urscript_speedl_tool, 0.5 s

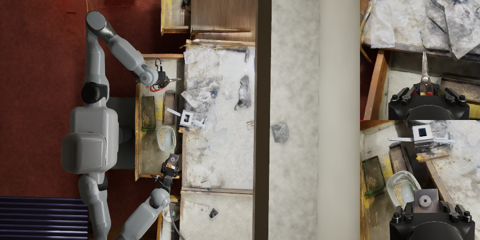R 1 1946 -210, 19 82 54, 95 -1 -33, 52. L -27 1944 244, 35 93 6, 12 1 -99, 25. Camera 2004, 2 100 1, 100 -2 0

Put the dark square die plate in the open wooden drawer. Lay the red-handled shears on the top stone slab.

speedl(in_tool([-0.142, -0.148, 0.131, 0.03, -0.05, -0.07]), a=5) # right
rq_move(222) # right
speedl(in_tool([0.243, 0.123, 0.044, 0.00, -0.02, -0.02]), a=5) # left
rq_move(255) # left
